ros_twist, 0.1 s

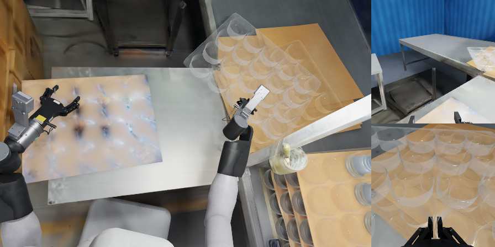R 697 -359 177, 76 -39 -52, -45 -89 -1, 6. L 467 324 287, 93 -26 -25, -27 -96 -1, 70. Camera 148 48 1087, 37 -15 -92, 18 -96 23

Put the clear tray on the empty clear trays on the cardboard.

right_twist: {linear: {x: 0.045, y: -0.155, z: -0.001}, angular: {x: 0.01, y: 0.01, z: -0.44}}
right_gripper: {position: 0.000}
left_twist: {linear: {x: 0.000, y: 0.000, z: 0.000}, angular: {x: 0.00, y: 0.00, z: 0.00}}
left_gripper: {position: 0.070}
